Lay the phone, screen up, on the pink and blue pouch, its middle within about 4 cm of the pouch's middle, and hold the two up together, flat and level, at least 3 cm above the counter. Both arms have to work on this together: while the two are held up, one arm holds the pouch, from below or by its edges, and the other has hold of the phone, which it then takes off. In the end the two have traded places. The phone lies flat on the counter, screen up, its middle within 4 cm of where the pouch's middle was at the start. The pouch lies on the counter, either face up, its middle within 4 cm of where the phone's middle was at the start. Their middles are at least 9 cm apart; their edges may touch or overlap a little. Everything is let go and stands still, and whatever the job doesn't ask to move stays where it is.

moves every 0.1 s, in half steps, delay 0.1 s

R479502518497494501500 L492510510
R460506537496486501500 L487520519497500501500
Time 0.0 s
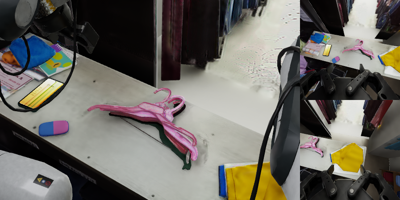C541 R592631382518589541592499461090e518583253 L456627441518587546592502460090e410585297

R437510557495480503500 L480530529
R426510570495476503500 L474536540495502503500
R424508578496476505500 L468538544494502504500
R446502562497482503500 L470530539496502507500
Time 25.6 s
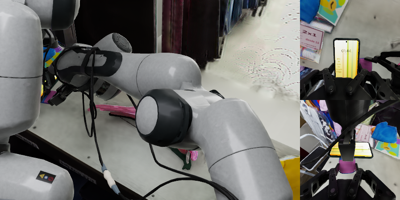C541 R420711497434572522531499595057e517630383 L406711503502600500594498467081e440579410

R499496504 L508480477
R499494504 L502480480
R499494504 L502478480
R497496501 L501480479
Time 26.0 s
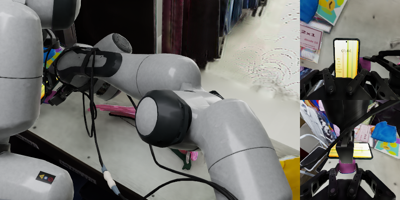C541 R420711497434572522532500595057e517631383 L407711503502600500594498467081e440579410

L501480479499496504490
L502482482
L502486488
R500504494 L499490496
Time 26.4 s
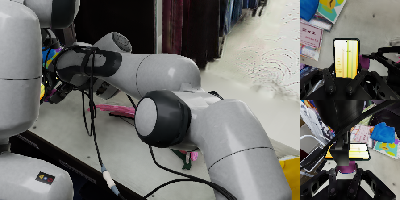C541 R420710498434571523532499595057e517631383 L407710500501600499595499469081e440577408

R502506494 L497494501
R502506494 L496498505
R501506496 L496500505
R501504496 L498500506
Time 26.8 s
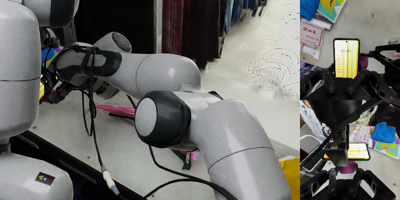C541 R420711497434572522532500595057e517631383 L407709499501600499595499469081e440576407

L499500504
L499502504
L499502504
L499502504
L499502504
L499502504
L499502504
L499502504
L499502504
L499502504
L499502504
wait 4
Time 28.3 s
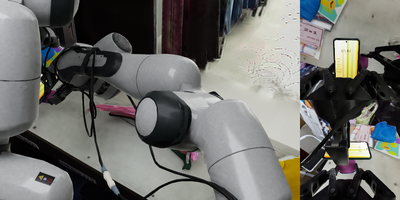C541 R420711497434572522532501595057e517631383 L407709500500600500595499469081e440576407

hold
L502508501
L504510499
L506514500
L506516500
L508514503
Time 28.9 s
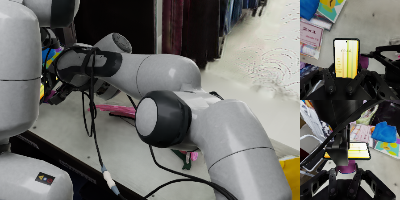C541 R420711497434571522531500595057e517631383 L407710499500600499595499469081e440577407

L507514504
L505512504
L505510504
L505508504
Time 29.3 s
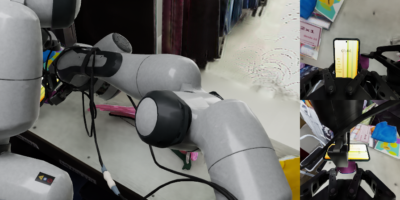C541 R420711497434572521531500595057e517631383 L407711499500600499595500468081e441577408

R501496503 L505506504
R501496503 L505506504
R499496502 L505506504
R499496502 L505506504
R499496502 L503506503
R497496501 L502506501
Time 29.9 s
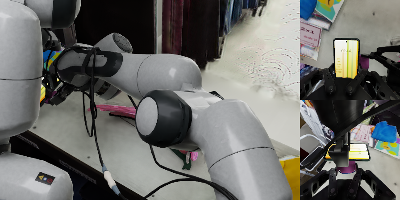C541 R420711497434572522531500595057e517631383 L408711500500600499595500468081e441577408

R497496501 L502506501
R497496501 L502506501
R497496501 L502506501
R497496501 L503504499
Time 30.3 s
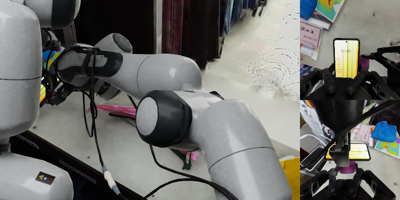C541 R420712497434572522531500595057e517631383 L408712500500600500595499469081e440577408

R497496501 L503504499
R497494501
R496494501
R496494501
R496494501
R496494501
R496496501
R496496501
R496496501
R496496501
R496496501
R496496501
R497496501 L487482500
R497496501 L477462501
R494498513500512500490 L465448497500488500490
R494504523500524500490 L458438488498478499490
R496516530498536499490 L459442478498466499490
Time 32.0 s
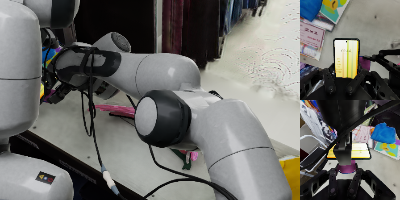C541 R418709498434571525534499594056e515631383 L405709502500600501596501473081e440577408

R501532534496542499490 L466448470496460499490
R506554532497546497490 L476456465496456499490
R510570527497544497490 L485460463497456497490
R513570519497534497490 L494460466497468497490
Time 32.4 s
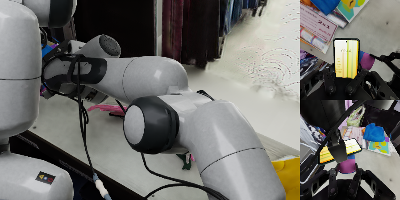C541 R416709502441571538553500584056e511631381 L399707500499600501600502494081e439577408

R514574515496524499490 L498462468497476497490
R516574514498518499490 L503462472499482496490
R518572514498514499490 L505462472499484496490
R518572514498512499490 L505462472499486496490
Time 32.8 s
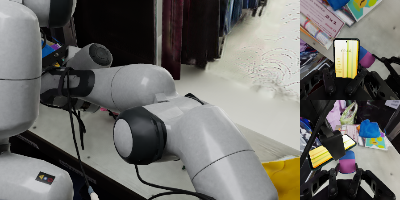C541 R416713503444571543561500579056e507634379 L397708499498600500600502504081e439577408

R515564511498510499490 L506460475499490496490
R514562509499508497490 L508460477499492496490
R513560506499506497490 L509460478499494496490
R513562506 L509460478499496496490
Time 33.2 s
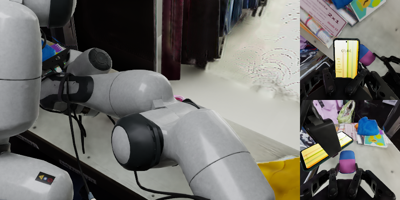C541 R416716504446571544563500577056e506637379 L396708499498600500600502508081e439576407

R513560504 L509460478
R513558504 L511462480
R513554504 L509468486
R514550502 L506478494
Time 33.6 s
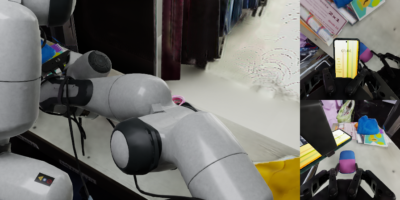C541 R416717504446571545564500577056e506639379 L398704496500600500600500509081e439575405

R514548502 L501490498
R514548502
R515548501 L493506502
R513544500 L492506504
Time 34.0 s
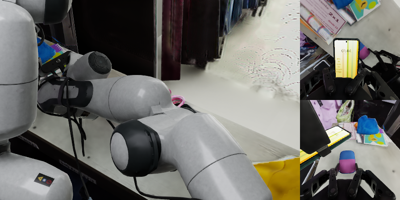C541 R417719504446571545564500577056e506641378 L399702496501600500600499510081e438573403

R508532501 L494506504
R504514501 L494506506
L496506507
L496506507
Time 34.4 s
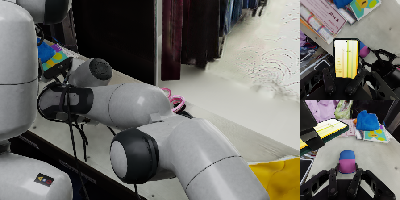C541 R418724504447572545565500576056e505645378 L398702495501600500600499509081e438573403

L496506507
L496506507
L496506507
L497504508
L497502508
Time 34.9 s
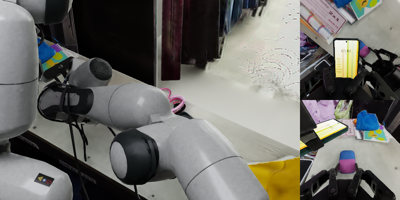C541 R418724504447572545565500576056e505645378 L398703495500600499600500509081e439573403

L497500508
L498500506
hold
hold
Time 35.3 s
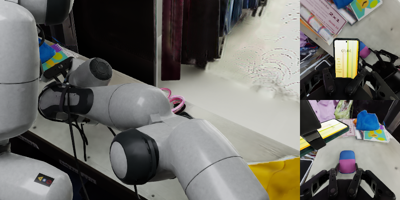C541 R417724504447572545565500576056e505645378 L398703496500600500600500509081e439574404

hold
hold
hold
R503500499500500500534
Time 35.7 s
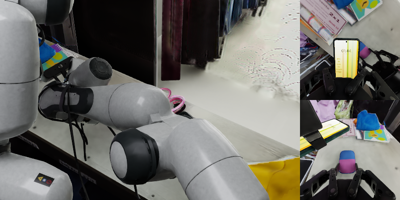C541 R417723504447572545565500576056e505645378 L398703496499600500600501509081e439574404

R503500499500500500534
R502500501500500500534
R502500501502500501526
R501500503502500501514
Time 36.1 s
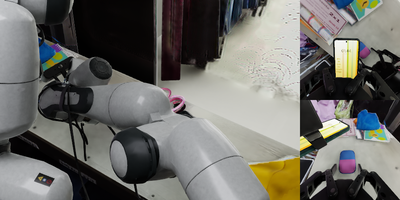C541 R418724504447572544565500576088e505644378 L397703496500600500600500509081e439574404

R499498502
hold
hold
hold
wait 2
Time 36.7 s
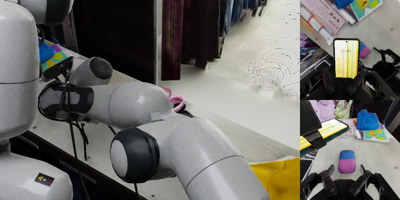C541 R418723504447572545565500576090e505644378 L397703496500600500600500509081e439574404

hold
hold
R510480495 L503498499500494500490
R522460490 L503498499500488500490
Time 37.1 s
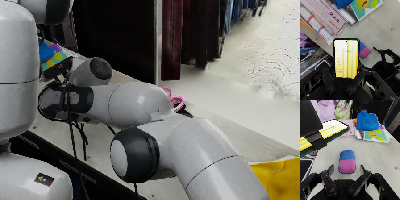C541 R418723504447571545565500576090e506642379 L397703496500600500600500510081e439574404

R543440491 L520500484500476500490
R561430493 L537500466500466500490
R559440492 L542500463501470498490
R568450497494500498500 L551500447501468498490
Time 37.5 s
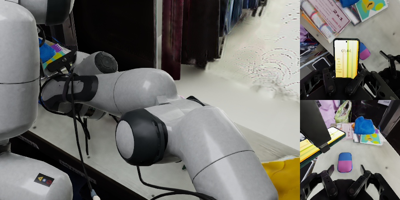C541 R423714505446570547565499576090e510632380 L400704495499600499597501523081e440573403

R575462504 L556498439501464498490
R562476504 L547494442501470498490
R568482512 L548496438503468499490
R572482518 L549500436503466499490
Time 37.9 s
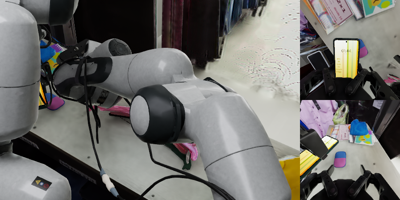C541 R433708507447571546565499576090e517623382 L407706490499600499592501539081e442571400

R562486516 L540500442503470499490
R568488523 L543506440501468498490
R573490526496502501500 L543510440501466498490
R560492522 L536508449501470498490
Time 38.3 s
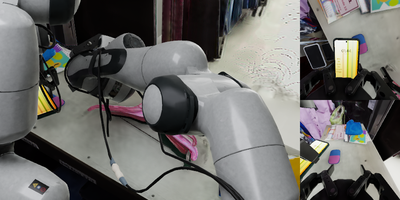C541 R443706511448571548566498575090e522620383 L413708485499600500583501555081e443569397

R565494526 L536518449501468498490
R571496528494500500500 L538526447501462498490
R554498520493498502500 L532520456501470496490
R556498523 L533532458503468497490
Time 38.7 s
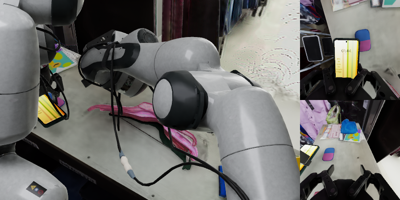C541 R454705515449572548567498574090e527619384 L417713479498600499573502568081e445569396

R549496523 L529538463503468497490
R545498523497500503500 L526542466503468499490
R532498519 L521546473501476498490
R516500514 L513546479500484500490
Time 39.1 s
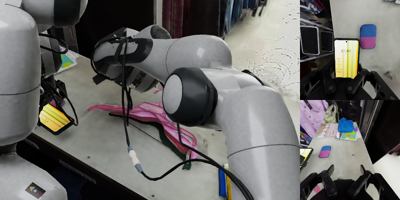C541 R461704518449572547567499574090e530619385 L421717475500600500562500578081e447569396

R506500508 L507544485499490502490
R502502507 L500540487499492502490
R502502507 L497534489499494502490
R504502508 L497530491
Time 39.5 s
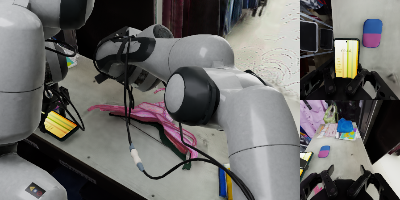C541 R461704518449572547567499574090e531619385 L423723474500600500559500580081e449571399

R505502510 L496528492
R505502510 L496526494
R504504508 L496524494
R500508506 L493520496
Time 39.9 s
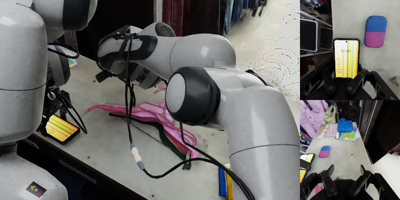C541 R462704518448572546566501575090e531619385 L423725474500600500558500581081e449573400

R497508503 L493514496
R497504501 L492510497
R496500501 L492508497
R496496501 L494508498
